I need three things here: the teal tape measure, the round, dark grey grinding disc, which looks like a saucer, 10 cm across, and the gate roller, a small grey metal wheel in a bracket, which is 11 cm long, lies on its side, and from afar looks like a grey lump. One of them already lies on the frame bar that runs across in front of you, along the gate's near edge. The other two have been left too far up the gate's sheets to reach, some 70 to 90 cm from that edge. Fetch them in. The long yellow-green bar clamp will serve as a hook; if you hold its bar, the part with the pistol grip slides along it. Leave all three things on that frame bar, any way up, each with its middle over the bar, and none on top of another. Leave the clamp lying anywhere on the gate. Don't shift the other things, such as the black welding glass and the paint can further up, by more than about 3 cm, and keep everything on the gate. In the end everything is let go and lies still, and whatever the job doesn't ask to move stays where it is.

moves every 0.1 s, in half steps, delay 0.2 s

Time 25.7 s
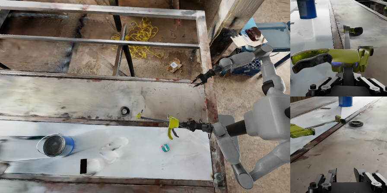C569 R601795387420544458454501589035e750762445 L567810307409537518519500598018e665788208

L491576547501488508490e507562576
L497572536498492506490e516558559
L500564524
L501552520498498502490
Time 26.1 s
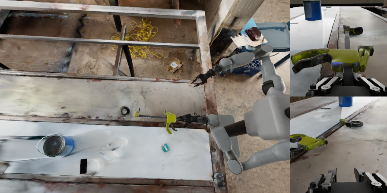C569 R601795387420544458454501589035e750762445 L565824320405530509509499600018e662799226

L501526512
L501510508
L502504506
L502504506
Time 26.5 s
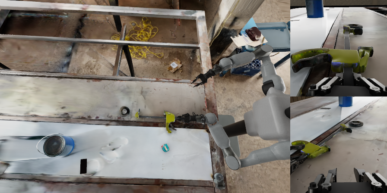C569 R601795387420544458454501589035e750762445 L565831322404528506507499600018e664804231

L502504506
L502504506
L502504506
L502504504
L502504504
L502504502
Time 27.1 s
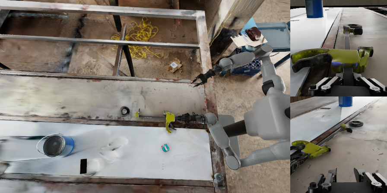C569 R601795387420544458454501589035e750761445 L565832323404528507507499600018e664804232

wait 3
R496508478500504498500 L502502500500500500540
R495514458500508498500 L502502500500500500540
R496526420502512498500 L512474499500500496540
R495536402502516498500 L522448498499500492540
R499542380502514496500 L523418488501498492533
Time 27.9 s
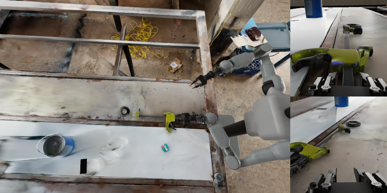C569 R599795383418543464460501592035e745759445 L566832323405529507507500600049e664804231

R499546378502514496500 L522414476501498490522e501496486
R499548374504514496500 L504434448501498486508e510500471
R499552372506514494500 L487462425503494484500
R499550368504512494500 L470478392501492484500
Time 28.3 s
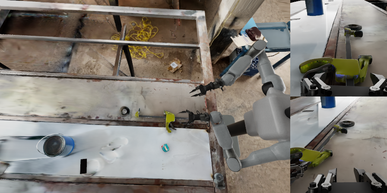C569 R596801365412543478476502597035e723746444 L571819321407537507507500600088e663801228

R498546364504512496500e300482392 L464480384501492482500
R493550370504514498500 L457476371499490482500
R489552368502512498500 L457476377501492482500
R480558383500512500500 L457480373501492482500
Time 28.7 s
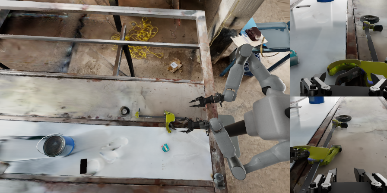C569 R594809345411545493492501600035e686737428 L566816300413550503503499600089e665797217

R473558396500512502500 L457480369499490482500e504436438
R477552423502510502500 L453490379499492480500e496432448
R482538441500506502500 L446496384499492480500
R492520469 L452512413499494484500
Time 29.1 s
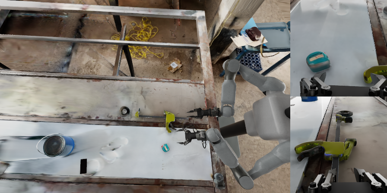C569 R589819326410544503504501600035e662743404 L558813277422562500499499600089e666788206

R499508486e490496479 L457516437499496488500
Re495490488 L478512468499498492500e491464491
L488500479
R498496500 L498498494
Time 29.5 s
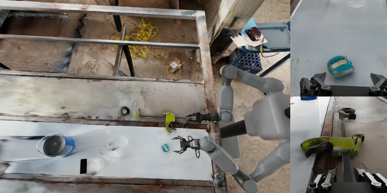C569 R588823320410544505506501600035e656746395 L550816263429570499498499600089e665781202

hold
L498498496
L498498496
L500498496
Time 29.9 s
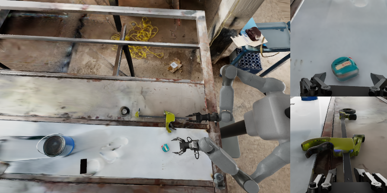C569 R588822320410543505506501600035e656746394 L550816262429571498497500600089e665779202

L500498498
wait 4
R478512502500500502494 L490514497500494500500
R456524505500500502494 L480530495500488500500
R444536508502502502500 L474546496500488500500
R442540508502502502500 L472554494500490498500e483484515
R450538504502500504500 L469548492500494498500e481472511
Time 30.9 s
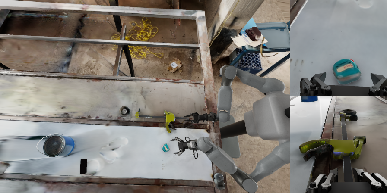C569 R582825321409542505506501600030e656747394 L546818261429570494491499600089e663779204

R456536505 L465536492
R464528501500500504500 L468532494
R464518503500502506500 L472532496
R466512498500500506500e500532496 L484520495e488478507
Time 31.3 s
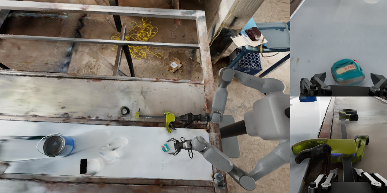C569 R572831322408540505506500600030e655752392 L540827260430571492488499599089e660776207

R468510498500500506500e500534498 L494510496e492470499
R484508501 L498498496
R496506502
hold
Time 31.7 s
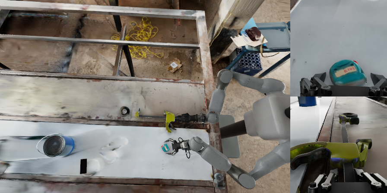C569 R565832323407536506506500600030e655756391 L537830259430571492488499599089e658774208

hold
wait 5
R500500502500500500470 L500500500500500500460
R500500504500500500470 L500500500500500500460
R500500504500500500480 L500500500500500500460
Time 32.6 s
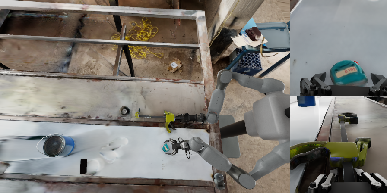C569 R565833323407535506507500600020e655757391 L537830259430571492488500599078e658773208

R500500504500500500483 L500500500500500500460e498488498
R500484504500500506483 L500500500500500500460e496482498
R500466504501500512483 L500500500498500500460
R498450502501500512490 L500474500
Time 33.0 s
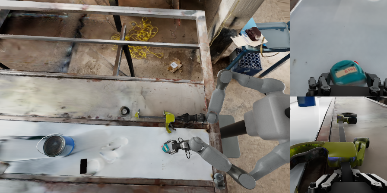C569 R565833323407535506506500600018e655757391 L537830259430571492488499599067e658772208

R494438500501500510490e505492516 L502448500
R478430498499500510490e507492516 L512430505502506502490
R466438498497500508490 L525432506502512504490e513450463
R446460496496500504490 L545460509500520502490e528454448
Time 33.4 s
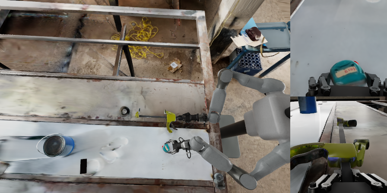C569 R565826323405530506506499600018e655756392 L539825259430571492489500599067e658769206

R427466493496498502490 L559482516500526502490
R409470490496498502490 L580496518500532500490
R401470487494498502490 L590498520500534500490
R397472485494498500490 L594500521500536500490e560466438
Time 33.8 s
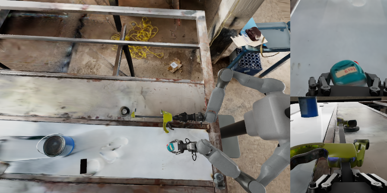C569 R555822322405531504505501600018e655756392 L548818261429571503504500600067e665763196

R399476485494498500490 L596502523500538500490e560460442
R399474485494500502490e489522463 L593498517500538500490
R399474485494500500490e489524457 L594498519500536500490
R401476485494498500490 L594498519500536500490
